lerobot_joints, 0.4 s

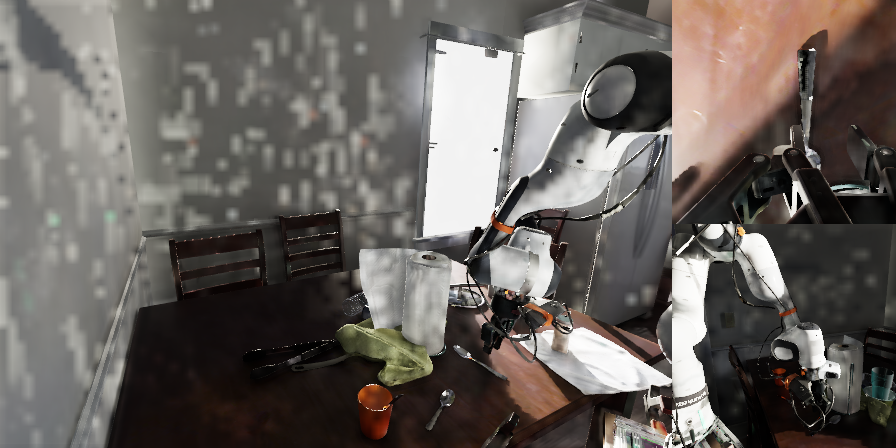R joints -41 16 1 -148 35 170 -55, 338 -316 76, 16 -2 -99, 31 95 3, 38. Camera 200 573 604, 59 -77 -23, -79 -61 1
{"j1.pos": -41.2, "j2.pos": 15.9, "j3.pos": 1.3, "j4.pos": -147.7, "j5.pos": 35.0, "j6.pos": 170.5, "j7.pos": -55.2, "grip.pos": 43}

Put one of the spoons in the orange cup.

{"j1.pos": -42.6, "j2.pos": 16.9, "j3.pos": 2.9, "j4.pos": -147.3, "j5.pos": 35.7, "j6.pos": 172.4, "j7.pos": -58.2, "grip.pos": 43}
